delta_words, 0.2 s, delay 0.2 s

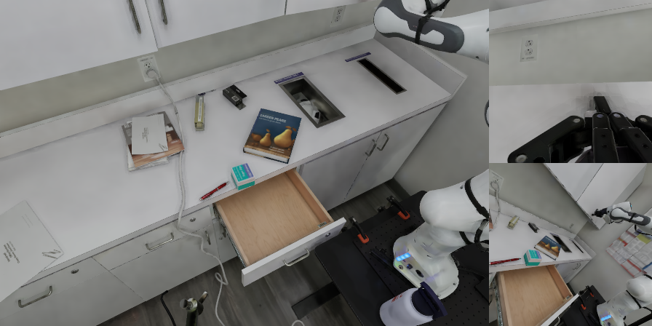R 404 474 1069, -18 58 79, -97 0 -22, 0. Camera 983, 0 80 59, 100 0 0

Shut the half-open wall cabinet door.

R left 14 up 6 away 35 tipaway 1 ccw 4 tipleft 1 close 1
